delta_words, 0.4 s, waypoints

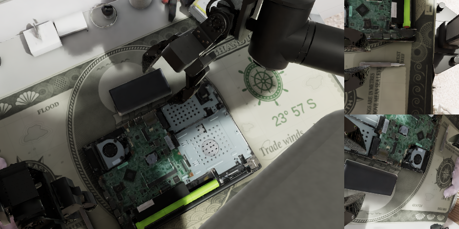R -36 798 271, -55 79 -25, -63 -20 75, 77. L -189 816 0, 14 98 -11, -87 7 -49, 26. Camera 870, 0 97 25, 100 0 0

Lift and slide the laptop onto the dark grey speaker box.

R right 96 up 2 near 10 tipaway 17 ccw 25 tipleft 11 close 14 L up 20 away 58 tipaway 12 ccw 2 tipright 13 open 18
